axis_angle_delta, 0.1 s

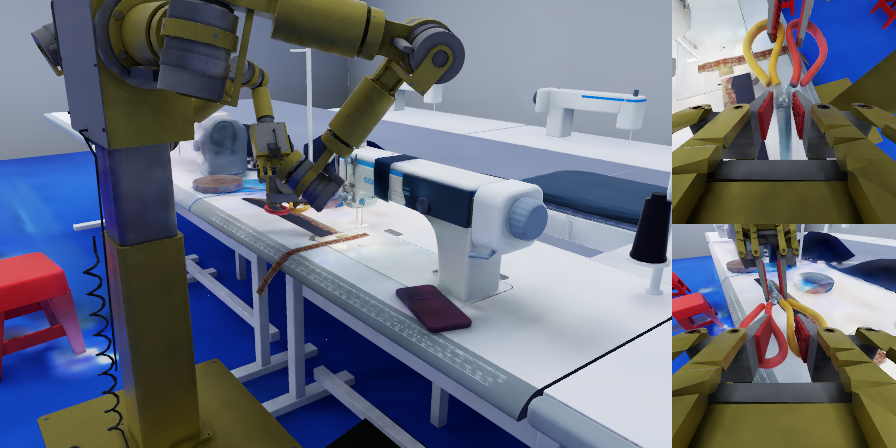R 322 -79 95, 43 78 -45, 88 -48 1, 26. L 356 12 87, -18 -61 -77, -96 28 0, 21. Camera -337 -1209 476, 55 77 -32, 82 -58 0

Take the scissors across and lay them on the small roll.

right position: 0.0 0.0 0.0; gripper: 4.1
left gripper: 0.0
